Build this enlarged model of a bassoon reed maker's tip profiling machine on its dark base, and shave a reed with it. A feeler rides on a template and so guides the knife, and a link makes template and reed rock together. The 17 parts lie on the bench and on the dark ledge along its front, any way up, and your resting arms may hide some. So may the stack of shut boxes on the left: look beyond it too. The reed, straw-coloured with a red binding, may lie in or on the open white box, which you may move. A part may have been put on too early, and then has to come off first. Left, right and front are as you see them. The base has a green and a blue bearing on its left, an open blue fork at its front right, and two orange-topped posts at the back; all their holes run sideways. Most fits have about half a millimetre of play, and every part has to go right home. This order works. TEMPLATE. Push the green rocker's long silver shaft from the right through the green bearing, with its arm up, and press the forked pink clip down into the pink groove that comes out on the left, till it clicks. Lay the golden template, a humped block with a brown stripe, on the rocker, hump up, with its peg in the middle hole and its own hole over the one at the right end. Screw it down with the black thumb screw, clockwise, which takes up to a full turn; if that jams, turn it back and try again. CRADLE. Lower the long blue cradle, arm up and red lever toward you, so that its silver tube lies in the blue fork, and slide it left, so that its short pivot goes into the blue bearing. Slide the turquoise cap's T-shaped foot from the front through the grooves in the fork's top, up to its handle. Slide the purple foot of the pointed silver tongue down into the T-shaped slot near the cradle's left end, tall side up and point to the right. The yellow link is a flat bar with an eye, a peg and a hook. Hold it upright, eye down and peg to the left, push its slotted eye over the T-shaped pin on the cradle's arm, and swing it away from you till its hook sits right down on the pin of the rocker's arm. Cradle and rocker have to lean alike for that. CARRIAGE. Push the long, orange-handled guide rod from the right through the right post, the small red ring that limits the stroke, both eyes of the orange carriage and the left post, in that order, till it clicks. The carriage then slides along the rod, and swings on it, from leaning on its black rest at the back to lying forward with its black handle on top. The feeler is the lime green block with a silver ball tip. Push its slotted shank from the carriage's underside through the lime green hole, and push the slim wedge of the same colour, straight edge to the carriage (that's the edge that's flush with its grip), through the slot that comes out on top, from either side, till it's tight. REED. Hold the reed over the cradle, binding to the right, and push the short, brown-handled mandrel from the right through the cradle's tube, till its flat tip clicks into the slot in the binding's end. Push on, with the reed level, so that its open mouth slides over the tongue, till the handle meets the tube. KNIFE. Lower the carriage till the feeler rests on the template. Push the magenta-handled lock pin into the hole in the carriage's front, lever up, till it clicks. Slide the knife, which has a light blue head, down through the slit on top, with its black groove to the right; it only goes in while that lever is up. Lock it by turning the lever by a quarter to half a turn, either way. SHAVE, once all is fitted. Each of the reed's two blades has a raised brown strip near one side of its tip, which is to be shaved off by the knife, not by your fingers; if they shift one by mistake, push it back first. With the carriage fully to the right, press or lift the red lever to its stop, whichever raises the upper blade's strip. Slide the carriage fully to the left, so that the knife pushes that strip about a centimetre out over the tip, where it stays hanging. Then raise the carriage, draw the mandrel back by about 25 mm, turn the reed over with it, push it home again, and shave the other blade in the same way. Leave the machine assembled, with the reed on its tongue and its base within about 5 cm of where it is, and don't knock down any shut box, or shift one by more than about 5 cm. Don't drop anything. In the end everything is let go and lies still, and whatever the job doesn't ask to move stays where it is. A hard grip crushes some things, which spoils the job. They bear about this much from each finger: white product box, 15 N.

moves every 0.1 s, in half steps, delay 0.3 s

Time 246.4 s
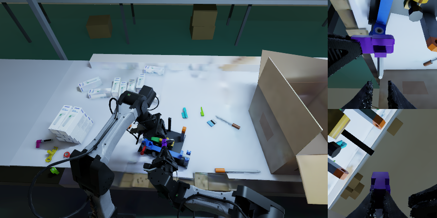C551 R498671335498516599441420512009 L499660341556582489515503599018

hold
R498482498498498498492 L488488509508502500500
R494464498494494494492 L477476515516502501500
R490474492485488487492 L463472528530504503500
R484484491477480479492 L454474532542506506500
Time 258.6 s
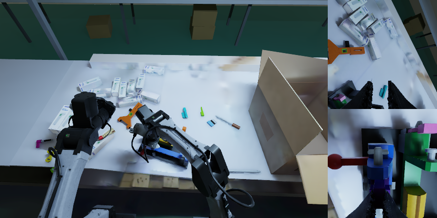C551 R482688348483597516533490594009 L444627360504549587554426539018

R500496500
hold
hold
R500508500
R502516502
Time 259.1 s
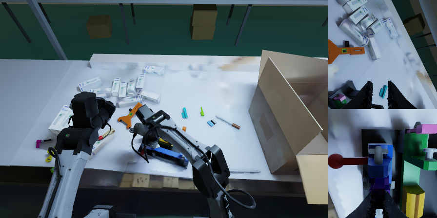C551 R482687348482597517533489594009 L444627360504549587554426539018

R500518502502500500492
R502520502
R502518502
R502516500500500498492
R502518500
R504520500
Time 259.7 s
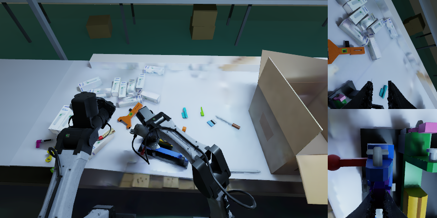C551 R482689348482597518533489594009 L444627360504549587554426539018

R504518498
R504512498
R504508498
R504508498
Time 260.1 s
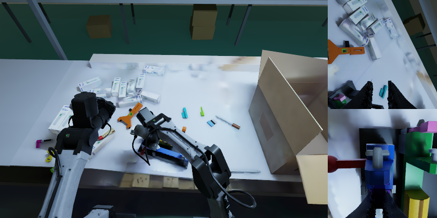C551 R482691348482597519533488594009 L444627360504549587554426539018

R504506498
R504506498
R504506498
R504506498
R504506498
R504506498
R504506498
R504506498
R502506498
R502504500492498498492
R502504500486498501492
R500502504482498505492
R496502502478498507492
R494506504474498509492
R494506504474498509492
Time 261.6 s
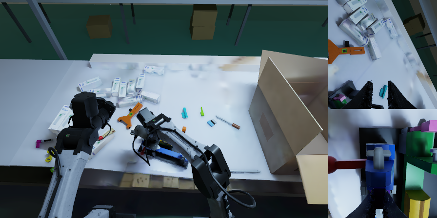C551 R482691348482597518533489594009 L444627360504549587554426539018

R494506504474498509492
R494506504474498509492
R494506504474496509492
R494506504475496511492
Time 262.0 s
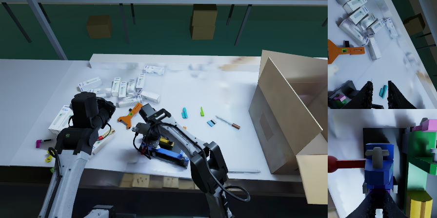C551 R482691349479597508534499594009 L444627360504549587554426539018

R494506504475498511492
R494506504475498511492
R494506504475498511492
R494506504475498511492
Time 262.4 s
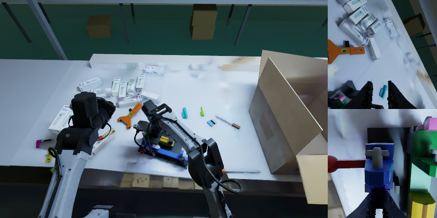C551 R483691350476597498533510594009 L444627360504549587554426539018

R494506502480498509492
R494506502486498507492
R492506500492498506492
R492506500492498506492
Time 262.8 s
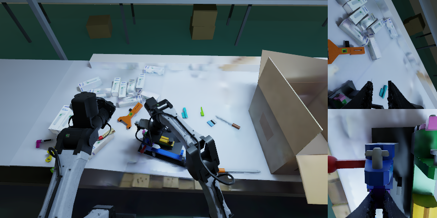C551 R483691350473596489533520592009 L444627360504549587554426539018

R492506500492498506492
R492506500492498504492
R492506500494498504492
R494506500
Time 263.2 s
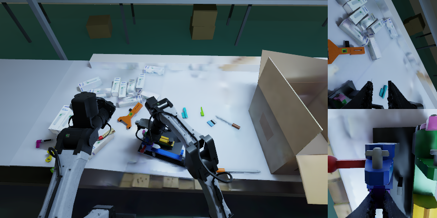C551 R483691350472595487533522592009 L444627360504549587554426539018

R494506500
R494504500
R494504500
R494502500
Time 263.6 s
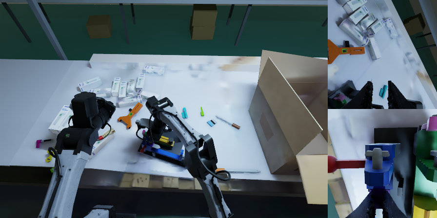C551 R483691350471594484532525591009 L444627360504549587554426539018

R496498502
R496498502
R498498502
hold
